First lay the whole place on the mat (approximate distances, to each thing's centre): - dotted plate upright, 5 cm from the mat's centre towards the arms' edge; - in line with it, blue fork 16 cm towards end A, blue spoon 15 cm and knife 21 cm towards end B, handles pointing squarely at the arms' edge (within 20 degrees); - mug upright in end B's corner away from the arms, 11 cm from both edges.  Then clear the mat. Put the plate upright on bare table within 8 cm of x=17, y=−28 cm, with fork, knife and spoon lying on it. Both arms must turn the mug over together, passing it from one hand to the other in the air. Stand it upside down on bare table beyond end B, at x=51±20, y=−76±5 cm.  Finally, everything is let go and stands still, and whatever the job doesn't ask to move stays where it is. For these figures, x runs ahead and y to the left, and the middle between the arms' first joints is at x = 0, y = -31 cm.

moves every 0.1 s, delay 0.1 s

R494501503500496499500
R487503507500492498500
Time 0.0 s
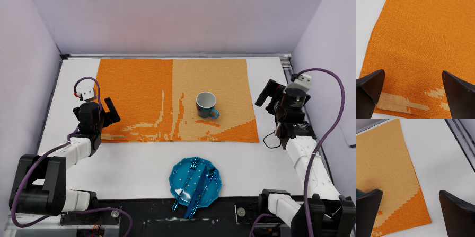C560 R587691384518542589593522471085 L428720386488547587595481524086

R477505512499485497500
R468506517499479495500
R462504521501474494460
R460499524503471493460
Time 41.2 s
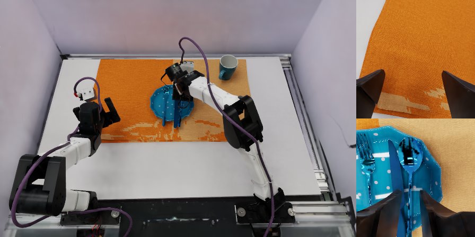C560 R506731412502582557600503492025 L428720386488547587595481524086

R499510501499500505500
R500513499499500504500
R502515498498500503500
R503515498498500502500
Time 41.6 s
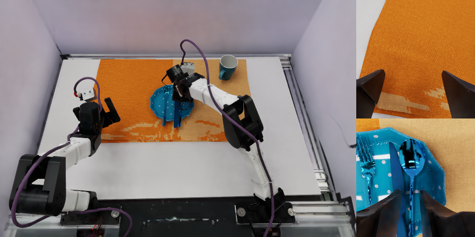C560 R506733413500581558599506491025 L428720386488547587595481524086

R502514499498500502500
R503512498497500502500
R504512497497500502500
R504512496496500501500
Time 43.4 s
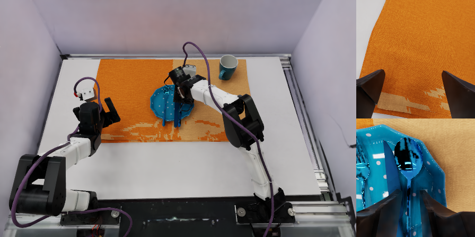C560 R506737413498582557599508491025 L428720386488547587595481524086

R500502498
R500502498
hold
hold
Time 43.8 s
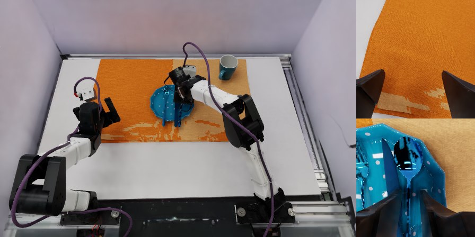C560 R506737413498582557599508491025 L428720386488547587595481524086

hold
R500501499500500499474
R500501499500500499474
R500500500500500500484
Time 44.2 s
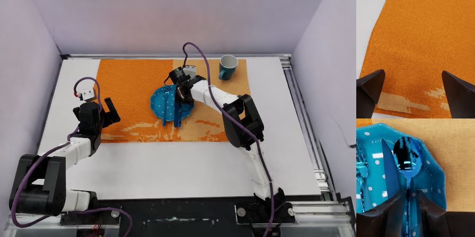C560 R506737413498583556599509491005 L428720386488547587595481524086

R503500500500501499495
R503500500500500499495
R502500500500500499495
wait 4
R501492500
R501485499
R501471500
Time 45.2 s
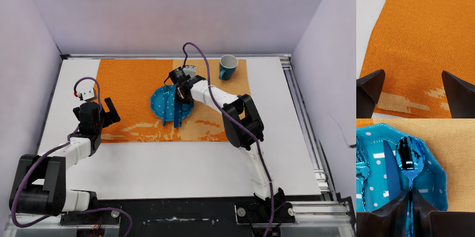C560 R506737413498583556599509491005 L428720386488547587595481524086

R500457501
R505445505503500500495
R509436510506499502495
R512440510507499502495
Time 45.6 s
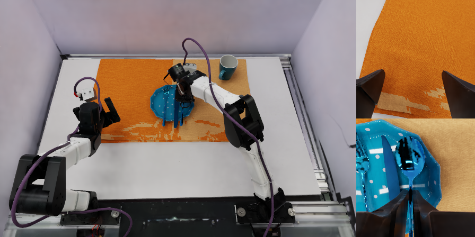C560 R508732411501585552599505491005 L428720386488547587595481524086

R524446513510498503495
R533447519514497505495
R536451521516496505495
R536458525517495506495
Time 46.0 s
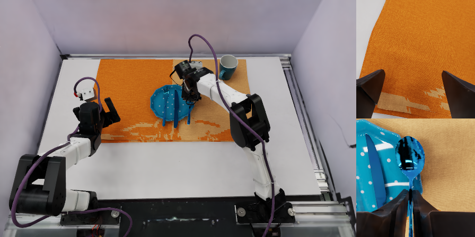C560 R519728410504586551600501491005 L428720386488547587595481524086

R531463529519494507495
R518467526517493507495
R511473525517494507495
R504475526517494507495
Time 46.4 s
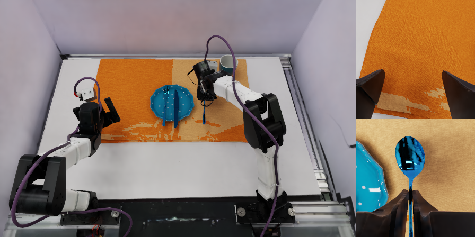C560 R531730412504584554600501492005 L428720386488547587595481524086

R499480523516495507495 L511500504497502501500
R495481522515496507495 L522500508494503501500
R492476523515497508495 L534499513490505502500
R490474522514497507495 L541499516488506503500
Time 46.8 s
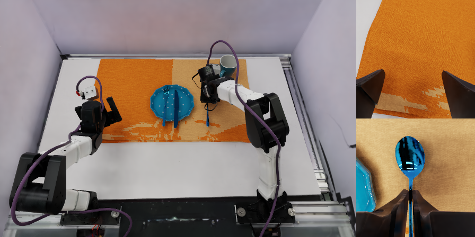C560 R533735413502582557600501495005 L431720388489549586596482522086

R490474521513497507495 L540502514486505503500
R491475520512498506495 L538506511485504504460
R492478519511498506495 L538508509483503505460
R492480518510498506495 L539508508483504505460
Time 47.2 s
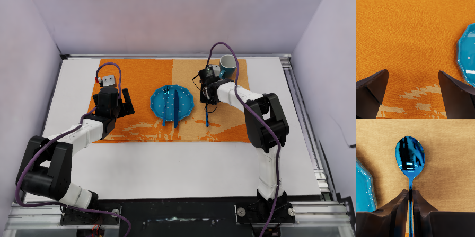C560 R533736414500581559600503496005 L447718395497558581598487514047

R492480517510498505495 L527507504486502504479
R493482517510498505495 L526508502486502504483
R494484516509498505495 L527508502485502505493
R493486516509499505495 L537506508484504505500
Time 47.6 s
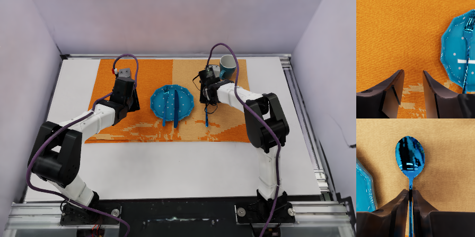C560 R533737414499580560600504497005 L456718399499566575599491510027

R493484516509499505495 L530505505487503504500
R493486517509499505495 L528507502486503505500
R494488516508499505495 L527508500484503505500
R494490516508499504495 L536506505483504505500
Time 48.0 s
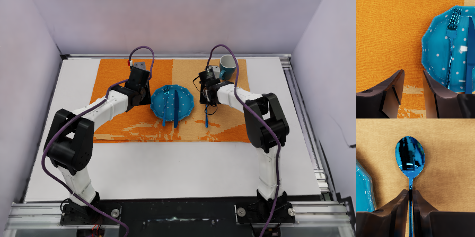C560 R532738414499579561600504497005 L468718404501574567600495505027

R494490515507499504495 L530507501486504504500
R494492515507499504495 L527510495485504505500
R494492515507499504495 L523512492485504505500
R494492515508499504495 L524509497486503504500
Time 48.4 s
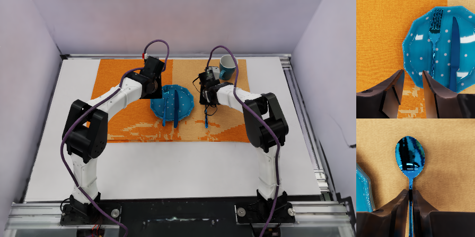C560 R532739414499579561600504497005 L477718408501579561600498501027

R494491515508499504495 L524510496487503503500
R494491515507499504495 L517510491488503503500
R495492513506499504495 L511512489490502503500
R495493513506499504495 L506514489491501502500
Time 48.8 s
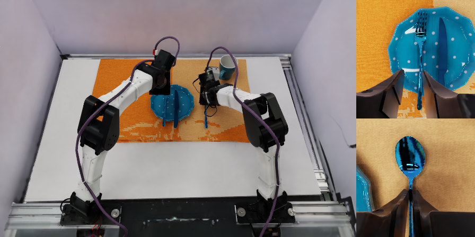C560 R532740415498578562600505497005 L484719411502584555600500497027

R495494512505499503495 L505514490493501502500
R495495512505499503495 L506514493494501501500
R496497511505499503495 L507513494495501501500
R496498510504499503495 L508511495496501501500
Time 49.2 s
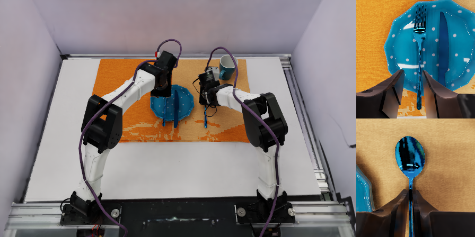C560 R532740416498577563600506497005 L485723410501586551600501496027

R497498509504499503495 L508510495496501501500
R497498509504499503495 L506507494496500500500
R497498508504499503495 L504505494497500500500
R497498508503499502495 L503504494497500500500
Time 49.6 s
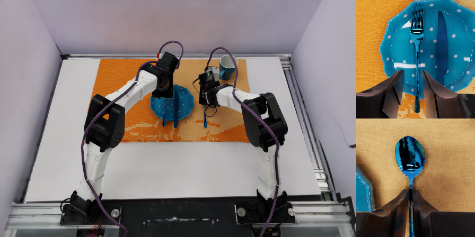C560 R531740417497576564600506497005 L486725410501587550600501495027

R497498507503499502495 L503503494
R498498507502499502495 L503503494
R498498506502499502495 L503503494
R498498505 L503503494
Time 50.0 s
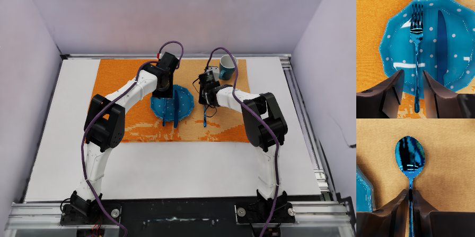C560 R531740417497576565600507497005 L486725410501587549600501495027

R498498504 L502502496
R499498503 L501502498
R498498503
R499498503
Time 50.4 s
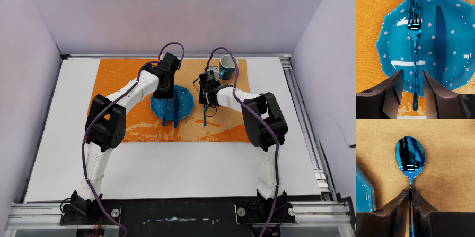C560 R531740418496576565600508498005 L487726409501588548600501495027

R499498502
R499499502
R499498502
R499498502
R499499502501500500518 L500510500
R499499502501500500518 L500520499500499500500
R500499501501500500516 L501527499
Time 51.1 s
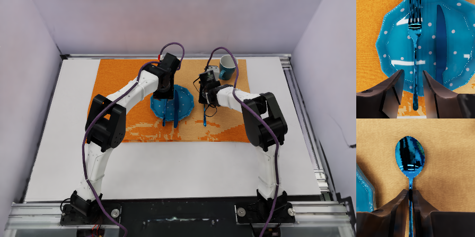C560 R531740418495575566600508498013 L487726409501588548600501495027

R501500498 L501533498500498500500
R502493498 L501530499
R502486498 L502524499
R501478498 L502516501
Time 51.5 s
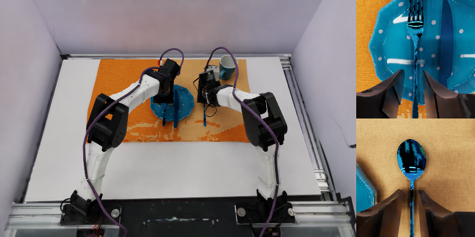C560 R530740419494574567600509498021 L487733408500589546600501497027

R501472498 L503511501
R501466499 L502509501
R500464501 L500510499
R500462502 L499510498
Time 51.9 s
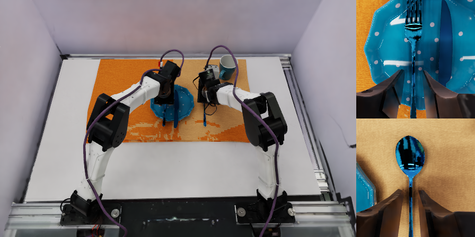C560 R531739418496577564600507498021 L488735408501588547600500497027

R499460503504500501500 L499510498
R499457504505500502500 L499509498
R499456504505500502500 L499508498
R499455504506500502500 L499507498
